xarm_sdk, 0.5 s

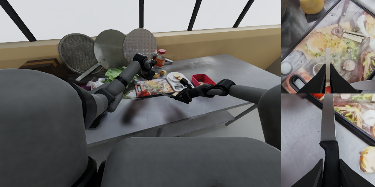R 472 -191 58, 27 66 -70, 81 -55 -20, 25. L 635 -16 99, 45 -34 -83, -61 -80 0, 6. Base. Camera 64 60 523, 69 0 -72, -1 -100 0
right.set_servo_cartesian([471.5, -191.3, 57.9, -163.8, -43.0, 44.4])
right.set_gripper_position(237)
left.set_servo_cartesian([634.8, -15.5, 98.7, -179.7, -34.0, -37.4])
left.set_gripper_position(56)
base.move(0.0, 0.0, 0.0)

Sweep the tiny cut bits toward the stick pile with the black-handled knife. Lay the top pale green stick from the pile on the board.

right.set_servo_cartesian([475.5, -186.0, 52.6, -163.8, -43.0, 43.1])
right.set_gripper_position(0)
left.set_servo_cartesian([631.9, 1.1, 104.0, -179.5, -32.4, -35.5])
left.set_gripper_position(41)
